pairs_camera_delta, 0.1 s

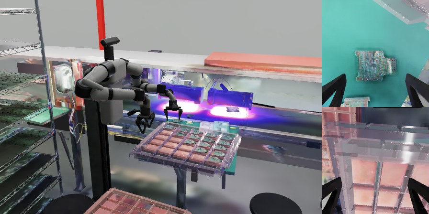R -87 126 1675, 1 95 31, 35 -30 89, 89. L 88 87 2046, 2 100 7, -99 3 -12, 80. Camera 833, 0 -94 -34

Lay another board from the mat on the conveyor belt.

L: position x=+0 y=+7 z=-1 rotation rx=+0.9 ry=+1.2 rz=-0.2 grip=+1
